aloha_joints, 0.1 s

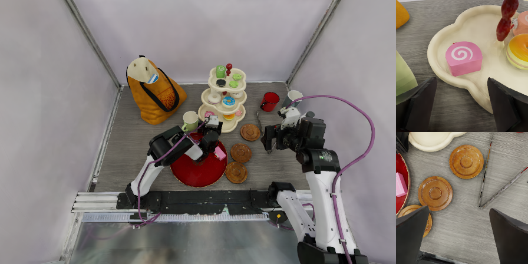R joints -5 40 49 -48 -15 -12, 217 -282 220, 77 21 -61, 26 -97 0, 82. L joints -54 132 61 65 -51 -3, 402 -31 50, 99 -6 -9, -6 -100 -4, 70. Camera -116 16 854, 50 2 -87, -1 -100 -2
[-0.950, 2.312, 1.059, 1.131, -0.886, -0.059, 0.81, -0.088, 0.699, 0.860, -0.844, -0.268, -0.204, 0.95]

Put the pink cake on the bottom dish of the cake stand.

[-1.026, 2.144, 0.902, 1.109, -0.906, -0.095, 0.82, -0.088, 0.699, 0.860, -0.844, -0.268, -0.204, 0.96]
